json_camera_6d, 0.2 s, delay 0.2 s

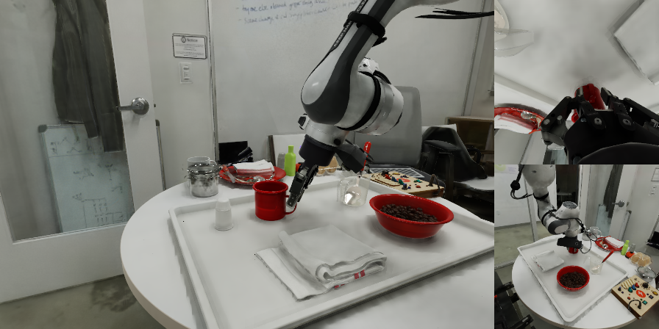R 116 87 661, -32 87 38, -45 21 -87, 40. Camera 311, -1 -97 -25
{"arm": {"position": [0.116, 0.087, 0.661], "rotation": [0.835, 0.443, -0.325, -0.450, 0.211, -0.868], "gripper": 0.040}}

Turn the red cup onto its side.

{"arm": {"position": [0.114, 0.087, 0.662], "rotation": [0.840, 0.438, -0.320, -0.447, 0.224, -0.866], "gripper": 0.036}}
